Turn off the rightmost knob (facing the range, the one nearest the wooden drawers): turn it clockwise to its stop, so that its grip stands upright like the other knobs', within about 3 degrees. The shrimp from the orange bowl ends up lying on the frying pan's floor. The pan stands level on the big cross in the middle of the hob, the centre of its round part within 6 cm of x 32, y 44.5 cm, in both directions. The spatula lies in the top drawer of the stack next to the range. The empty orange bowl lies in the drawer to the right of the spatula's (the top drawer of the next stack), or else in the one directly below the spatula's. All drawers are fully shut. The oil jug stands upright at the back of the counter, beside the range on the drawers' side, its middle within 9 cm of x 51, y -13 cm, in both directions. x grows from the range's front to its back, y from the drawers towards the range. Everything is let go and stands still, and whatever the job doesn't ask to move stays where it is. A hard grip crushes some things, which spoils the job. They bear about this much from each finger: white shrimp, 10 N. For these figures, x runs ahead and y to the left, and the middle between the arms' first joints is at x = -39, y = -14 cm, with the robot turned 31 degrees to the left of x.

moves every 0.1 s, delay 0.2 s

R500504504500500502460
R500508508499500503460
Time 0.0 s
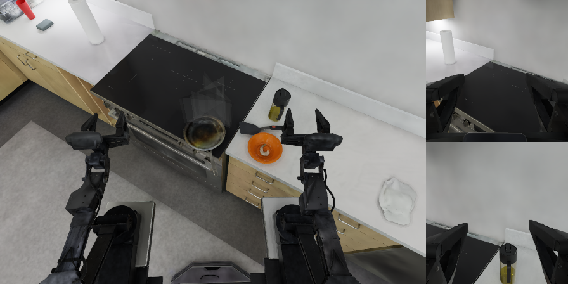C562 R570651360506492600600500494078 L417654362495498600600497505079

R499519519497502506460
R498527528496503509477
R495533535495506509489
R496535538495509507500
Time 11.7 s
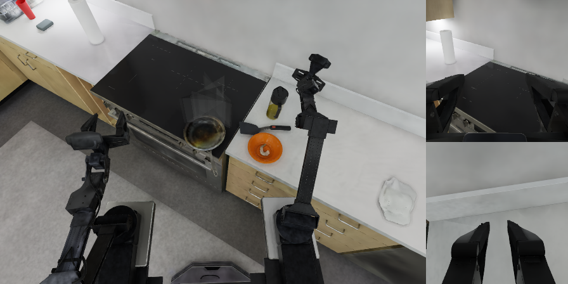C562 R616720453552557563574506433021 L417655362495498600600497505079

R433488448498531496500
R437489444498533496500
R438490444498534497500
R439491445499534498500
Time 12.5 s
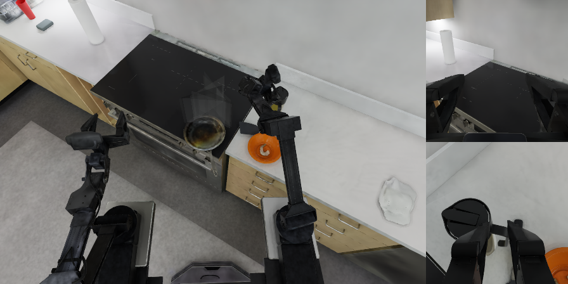C562 R575719421582557510510502401022 L417655362495498600600497505079

R491540497498507499500
R493528498499504499500
R494513499
R495505499
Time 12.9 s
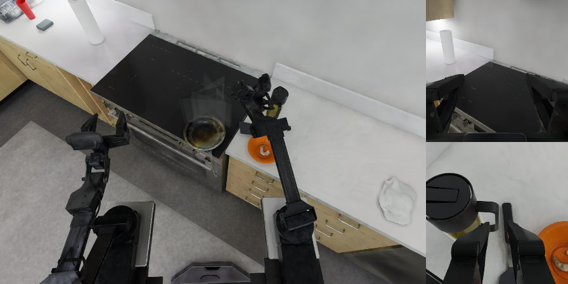C562 R573732420582557499498501400022 L417655362495498600600497505079

R496501498
R496500498
R496501498
R496500498
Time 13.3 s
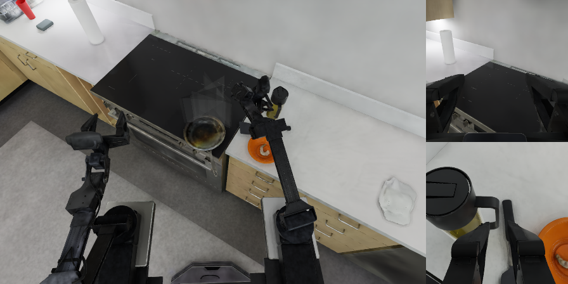C562 R572733420582557499497501400022 L417655362495498600600497505079

R496500498
R498501499
R499501498
hold
hold
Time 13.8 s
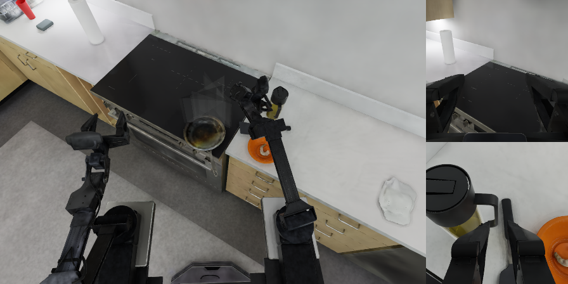C562 R571733420582557499498501400022 L417655362495498600600497505079

hold
R506505500
R513510500
R522517500
R530522500
R532522499
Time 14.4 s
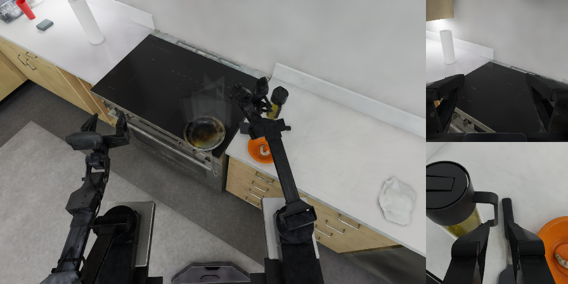C562 R573736420583556500499501400022 L417655362495498600600497505079

R529521499
R518513499
R510507499
R505503498
